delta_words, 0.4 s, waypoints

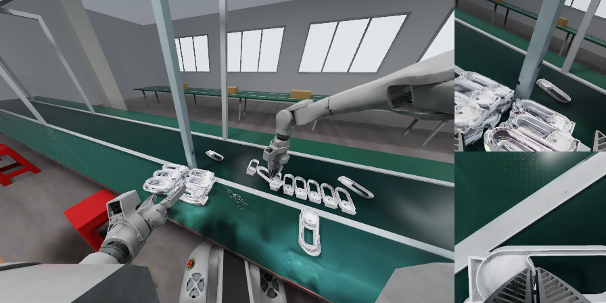R 250 506 524, -1 100 0, -57 -1 82, 4. L -229 404 332, 2 35 94, 95 -30 10, 119. Base. Camera 611, 0 55 84, 100 0 0

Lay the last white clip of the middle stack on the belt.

R left 4 down 10 away 36 cw 16 close 4 L right 0 open 1 B499500499
